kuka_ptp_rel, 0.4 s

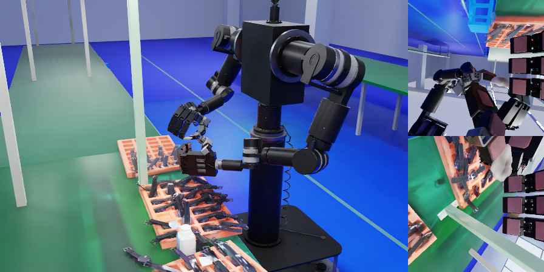R joints 104 -61 -124 -79 -9 -52 21, 368 -169 235, -6 94 -33, 94 16 29, 45, tips -26 92 160, -28 139 167, -32 159 141, -33 179 115. L joints 69 92 145 68 87 -16 -20, 350 -60 234, 28 -58 77, -33 69 64, 60, tips -24 -98 158, -22 -158 170, -27 -181 147, -27 -198 118. Camera 940 1680 945, -32 -88 -34, -94 34 0

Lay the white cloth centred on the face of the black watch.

R: PTP_REL {A1 2.55, A2 -0.74, A3 -1.21, A4 1.62, A5 0.42, A6 -4.02, A7 2.24}
R: GRIP(45.0)
L: GRIP(59.5)
